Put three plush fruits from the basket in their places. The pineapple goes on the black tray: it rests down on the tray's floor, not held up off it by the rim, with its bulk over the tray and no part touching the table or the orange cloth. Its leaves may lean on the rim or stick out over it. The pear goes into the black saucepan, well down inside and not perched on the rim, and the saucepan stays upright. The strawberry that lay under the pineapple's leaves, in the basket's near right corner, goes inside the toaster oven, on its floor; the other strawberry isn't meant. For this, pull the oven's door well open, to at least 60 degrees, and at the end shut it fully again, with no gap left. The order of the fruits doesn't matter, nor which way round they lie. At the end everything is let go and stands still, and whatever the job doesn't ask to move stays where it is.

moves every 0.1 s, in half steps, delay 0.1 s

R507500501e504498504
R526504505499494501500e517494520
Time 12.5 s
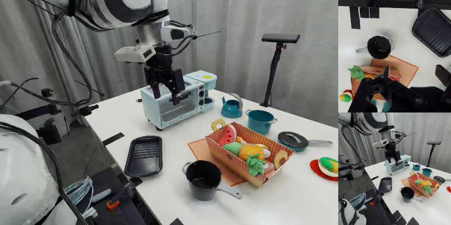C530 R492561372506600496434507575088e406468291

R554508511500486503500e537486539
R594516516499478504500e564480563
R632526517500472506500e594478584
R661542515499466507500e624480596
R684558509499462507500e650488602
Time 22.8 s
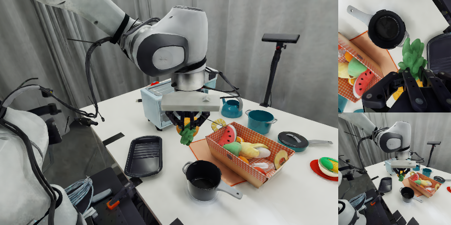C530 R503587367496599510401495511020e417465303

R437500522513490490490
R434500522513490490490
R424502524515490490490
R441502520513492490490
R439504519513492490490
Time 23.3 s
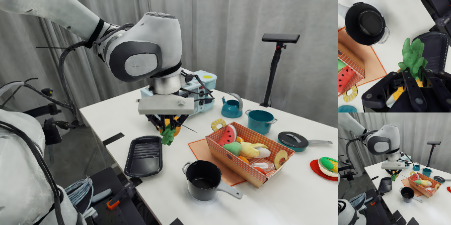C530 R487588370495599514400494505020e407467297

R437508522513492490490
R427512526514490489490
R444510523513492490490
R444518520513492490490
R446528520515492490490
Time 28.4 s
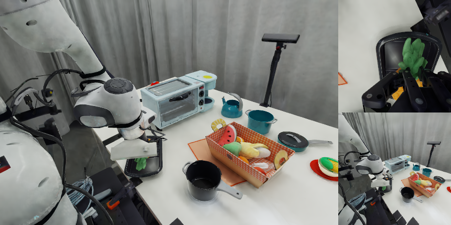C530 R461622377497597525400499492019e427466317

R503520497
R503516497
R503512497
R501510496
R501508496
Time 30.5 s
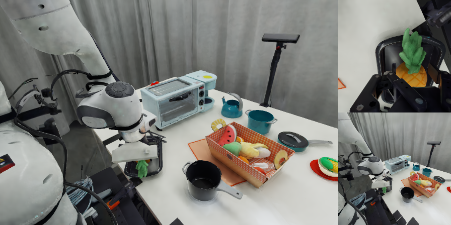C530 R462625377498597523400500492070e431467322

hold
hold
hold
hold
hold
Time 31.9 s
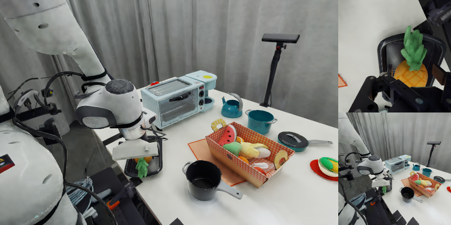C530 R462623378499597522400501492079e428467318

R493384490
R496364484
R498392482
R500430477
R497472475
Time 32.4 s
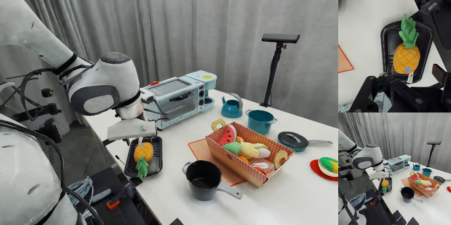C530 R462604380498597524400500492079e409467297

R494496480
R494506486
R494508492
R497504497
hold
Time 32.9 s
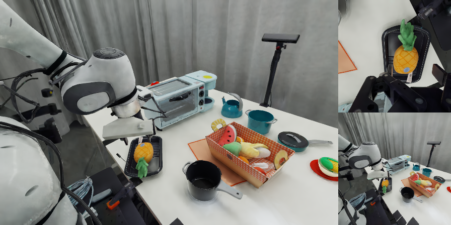C530 R462602377499597524400500493079e402469291

R499498507
R500496508
R500496508
R500496508
R500498506
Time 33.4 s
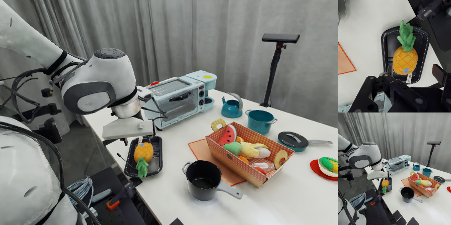C530 R461602377498597523400500493079e402469291

R501500504
hold
hold
hold
hold
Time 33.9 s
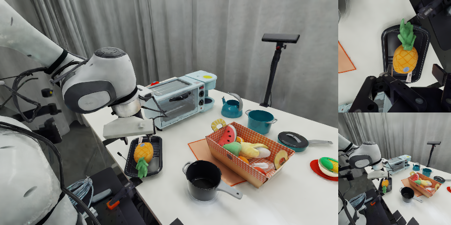C530 R462602377498597523400500492079e402469291

hold
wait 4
R503496506e504498501
R509488523501506504500e516494513
R522478546502516510500e537486531
R543468570497528517500e560480553
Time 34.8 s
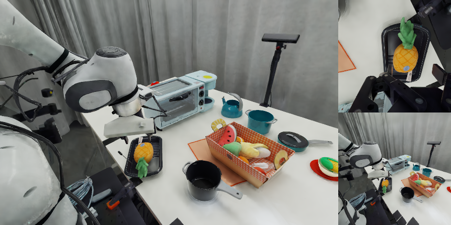C530 R462601379498597524400499493079e404469293

R570460588495538523500e589476575
R604458596492548526500e614476592
R645464592489558526500e640480603
R683476576485566524500e658490607
R717492550482572521500e671504606
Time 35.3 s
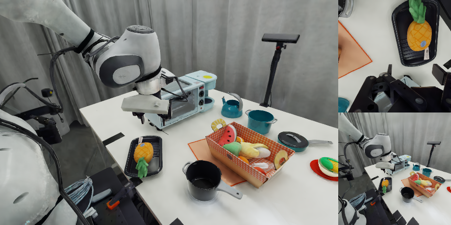C530 R480591392494597523402490519079e417466303

R741506520478576517500e677518600
R752522489473576513500e674532589
R746532460470576507500e662542577
R726538444470570505500e646550565
R692536438473562502500e626550548
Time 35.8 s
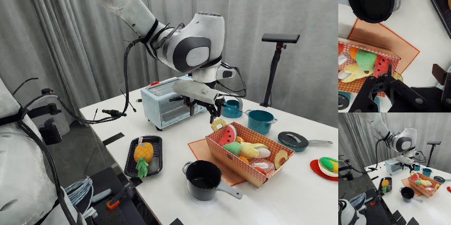C530 R531591387498599510425491566079e446469317

R648532446477550500500e599544536
R596522468483536500500e567534526
R545514494489520500500e537520519
R510506513494510500500
R492500520494506500500
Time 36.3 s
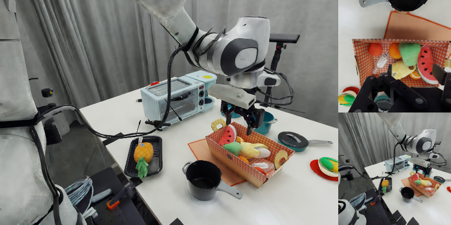C530 R552595377499600502441498581079e460475321

R486498517
R485498519
R485500519
R486502517
R490502510
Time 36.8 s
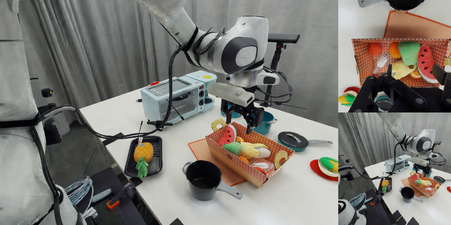C530 R552595378500600500442500582079e461475322

R496502504
hold
R503502497
R503502497
R503500497
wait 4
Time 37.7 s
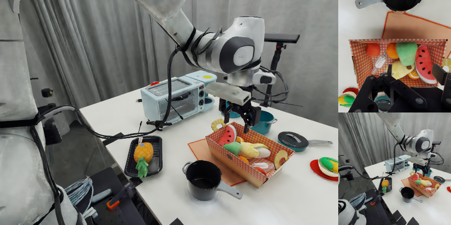C530 R551595379499600499443500582079e461475323

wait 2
R500528500
R501556501
R500580503
R504596507
R506574506
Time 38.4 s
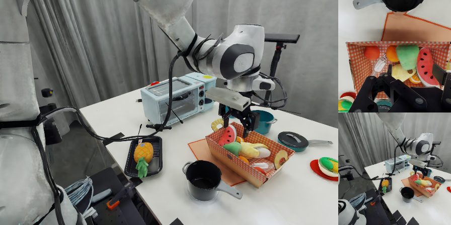C530 R550601379498600498443500582079e463477324

R504568507504500496500
R504556507506502494500
R506550506506502494500
R503536503504502496500
R500534503504502496500
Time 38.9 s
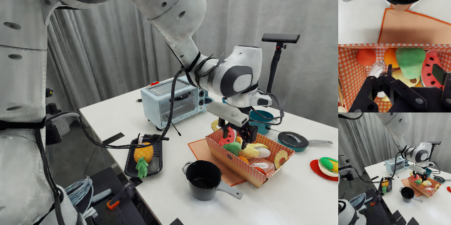C530 R551614379497600498443500582079e469481327

R501530504503502494500
R503528503504502493500
R503526503503502494500
R500524503503500494500
R500524503503500494500
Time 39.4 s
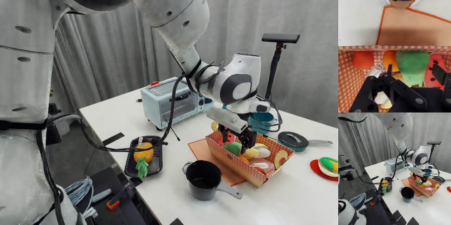C530 R551619379497600498443500582079e472484329

R501522504503502494500
R501522504503502494500
R501516504503502494500
R503510503503502494500
R503504503503500494500
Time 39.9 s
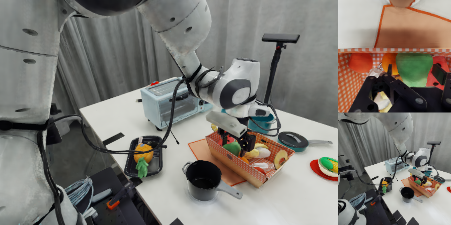C530 R550622379497600498443500582079e473485329

R504502504504500493500
R504500504504500493500
R501500504503500494500
hold
R496502499
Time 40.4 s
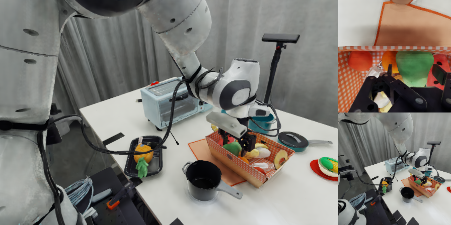C530 R551623380499600499443500582079e473485330

R496500499
R496498499
R497496500
R497494500
R499494499
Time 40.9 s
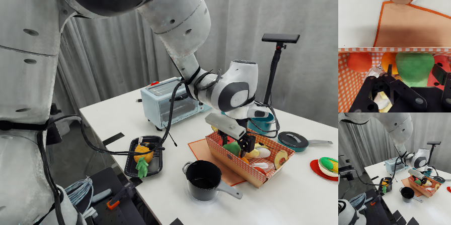C530 R551623380499600500443500582079e473485330

R499494499
R499496499
R499496499
hold
hold
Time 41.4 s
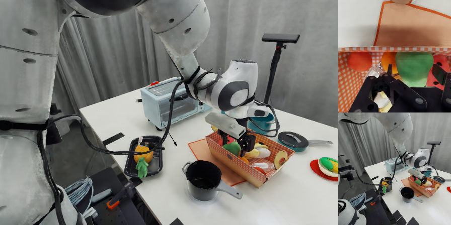C530 R551623380500600500443500582079e473485330

hold
hold
R499498499500500500460
R499494499500500500460
R500492500500500500460
R500490500501500501460
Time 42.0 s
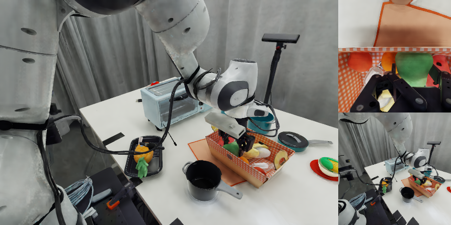C530 R551622380500600500443500582056e472485329

R500492500501500501460
R499494499500500503460
R497498497500500503460
R496498499500500503460
R496498499
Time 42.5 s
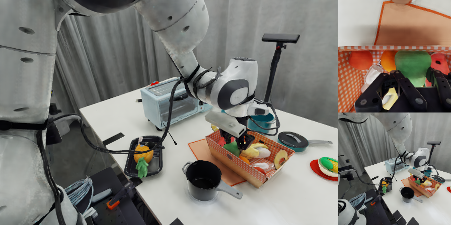C530 R551621380500600500443500582047e472484329

hold
hold
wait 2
R500480500
R500462500
R501432501
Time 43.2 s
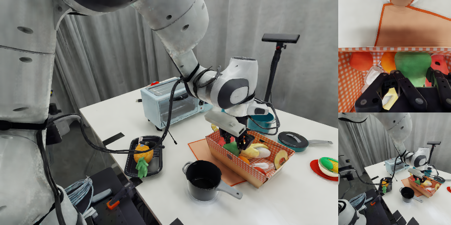C530 R551620380499600499443500582047e471483329

R501410501
R496386499
R490372496
R463384478
R437402458
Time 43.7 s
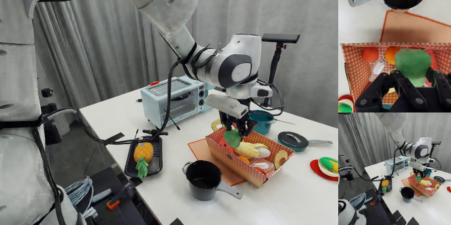C530 R550600379499600499443501582047e461476323

R417442444
R407474437
R410496440
R414504442
R423506447
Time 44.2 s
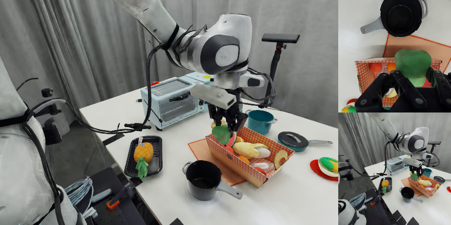C530 R536593369497600498444500583047e448469316

R432504453506498494490
R454502467507498493490
R464498474507498493490
R473498479507498493490
R480498483507498493490
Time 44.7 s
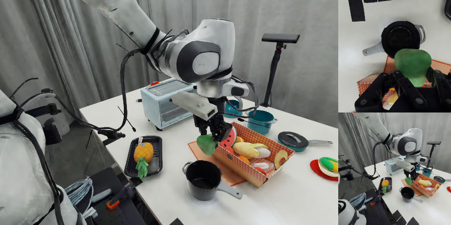C530 R522594360496600497444500583047e438466310

R486498486507498493490
R491498489507498493490
R496498493507498493490
R500498494507498493490
R501498496507498493490
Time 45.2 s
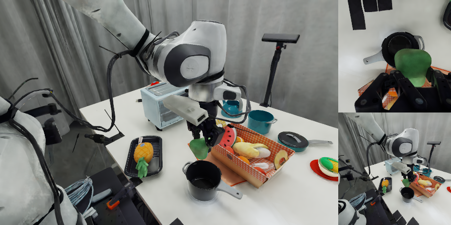C530 R517594356496600497444500583047e432465307

R501498496506498491490
R504498496506498491490
R508496500506498491490
R514496503507498493490
R518496507507498493490
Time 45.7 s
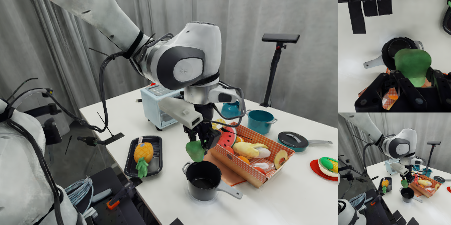C530 R513595354496600497443500583047e429465305

R521496507507498493490
R521496507507500493490
R520496508507500493490
R517498505504500496490
R510498504
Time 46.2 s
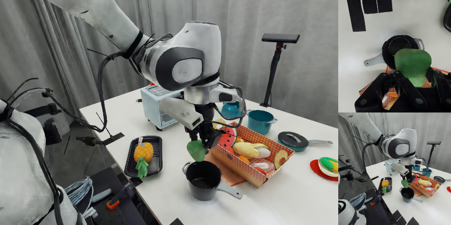C530 R515594355498600499444500583047e429465305

R506500503
R503500503
hold
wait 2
R501526493
R501552484
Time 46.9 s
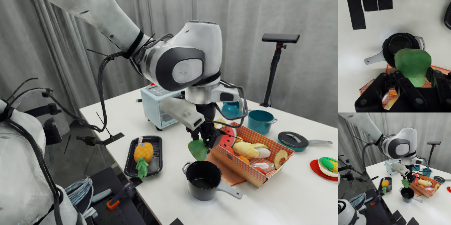C530 R516594355499600500443499582047e430465306

R500576477
R501594473
R501600479
R503600486
R503574494
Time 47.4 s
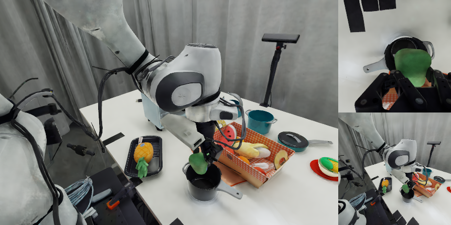C530 R516608351500600501444499583047e437466309

R503568497
R504560499
R504558499
R504546499
R503542497
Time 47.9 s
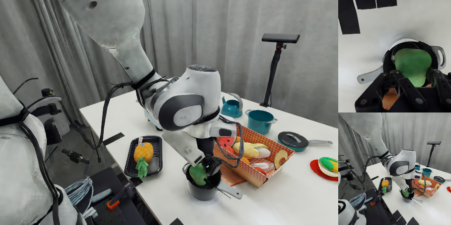C530 R516619351499600501444499583047e446468313

R504536499
R504534499
R504532499
R504530499
R504530499
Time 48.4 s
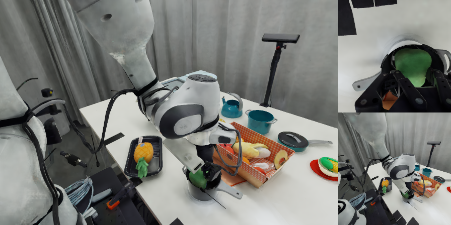C530 R515623351499600501444499583047e450469315

R506528500
R506526500
R506520500
R507514501
R508510500
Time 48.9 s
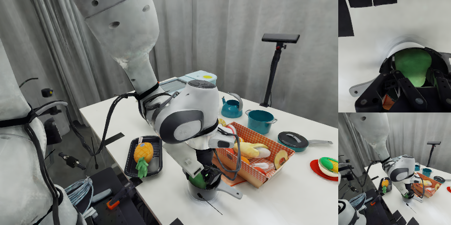C530 R515626351499600501444499583047e453471317

R508508500
R508508500
R506508500
R506508500
R504506501
R503504500
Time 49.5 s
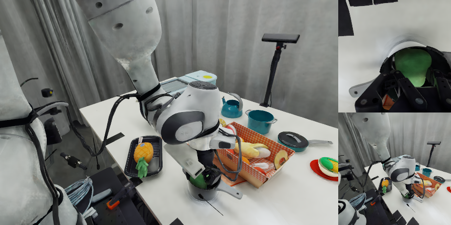C530 R516627351499600501444499583046e454471317

hold
hold
hold
R497498503
R497498503
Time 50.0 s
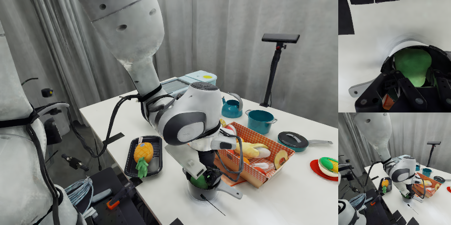C530 R516628351499600500443499582046e455472318

R497498503
hold
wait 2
R499498499501500499521
R499498499501500499521
R499498499500500500521
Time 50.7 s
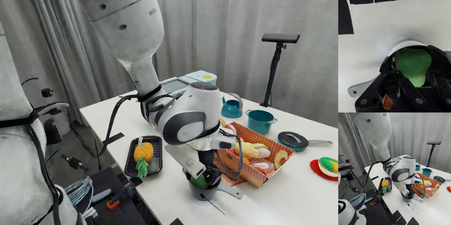C530 R516628351499600500443499582050e455472318

R499498499500500500515
R497498497500500500505
hold
hold
hold
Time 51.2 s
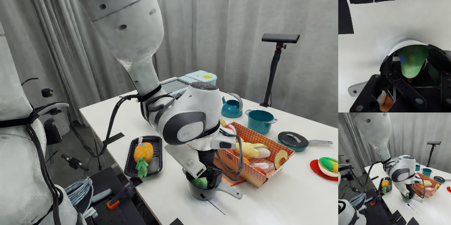C530 R516628351499600500443499582067e455472318

hold
hold
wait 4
R500486500
R501472501
R500450500
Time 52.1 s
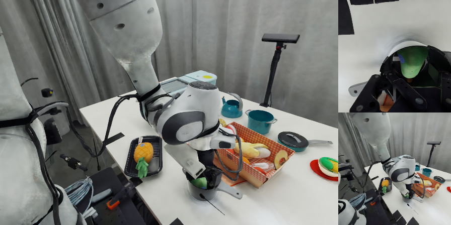C530 R516627351500600500443500582067e454471317

R496432499
R493410496
R490392496
R490378496
R490368496
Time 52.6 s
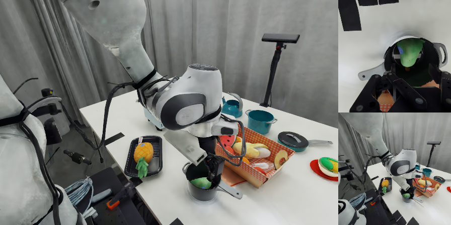C530 R517614351500600500443500582067e444467312

R491402497
R493440499
R493476499
R493498499
R493506499497500506500
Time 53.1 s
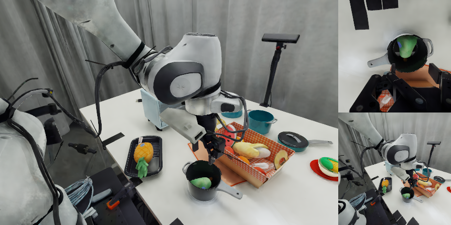C530 R517599351502600501443500582067e431465305

R494506500
R499504501
R501502504
R504502504
R506500506
